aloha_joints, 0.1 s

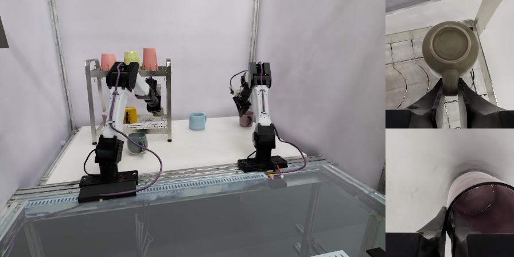R joints -16 130 112 -44 -14 -27, 516 -428 80, 51 10 -85, 24 -97 3, 5. L joints -23 121 86 7 -4 -3, 548 85 119, 85 -28 -46, -31 -95 0, 15. Camera -824 188 469, 92 -22 -31, -23 -97 0
[-0.407, 2.111, 1.498, 0.127, -0.075, -0.049, 0.16, -0.277, 2.266, 1.956, -0.773, -0.237, -0.480, 0.05]

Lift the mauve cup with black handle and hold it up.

[-0.404, 2.184, 1.631, -0.014, -0.068, -0.052, 0.00, -0.275, 2.267, 1.941, -0.763, -0.230, -0.483, 0.00]
